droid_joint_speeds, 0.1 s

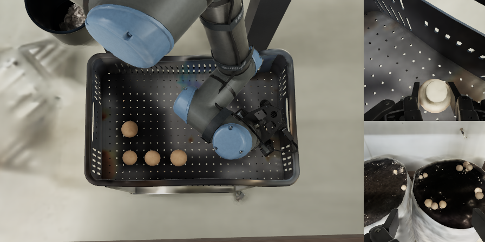R joints -56 -35 -134 -48 64 18, 377 -306 1372, 84 4 -54, 3 -100 -1, 88. L joints 140 -156 -98 -9 115 -75, -422 -200 683, 24 -35 -90, -81 -58 1, 37. Camera -626 -3 1892, 19 1 -98, -1 -100 -1

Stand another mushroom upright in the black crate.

[0.00, 0.00, 0.00, 0.00, 0.00, 0.00, 0.00, 0.25, 0.24, -0.08, -0.29, -0.61, 0.20, 1.00]
